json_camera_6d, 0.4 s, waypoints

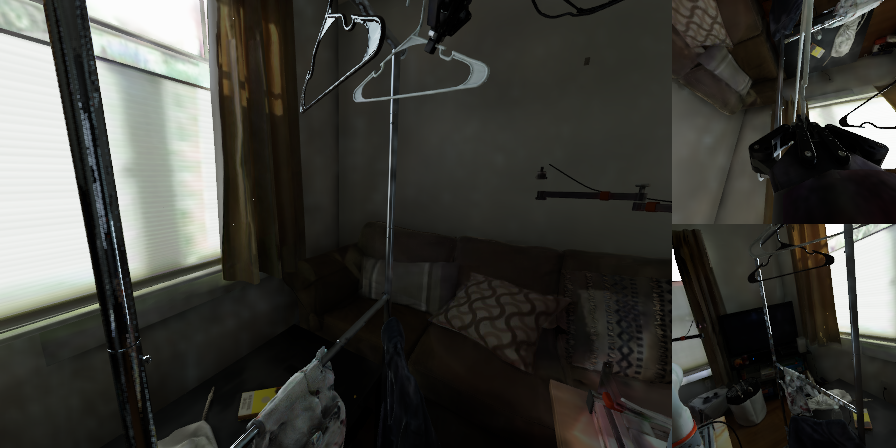R 224 -415 584, -33 70 63, -81 13 -57, 7. Camera 802, -1 -98 -18
{"arm": {"position": [0.224, -0.415, 0.584], "rotation": [0.474, 0.705, -0.527, -0.815, 0.125, -0.566], "gripper": 0.007}}

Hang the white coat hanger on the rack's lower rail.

{"arm": {"position": [0.241, -0.276, 0.488], "rotation": [0.530, 0.554, -0.642, -0.812, 0.115, -0.572], "gripper": 0.000}}
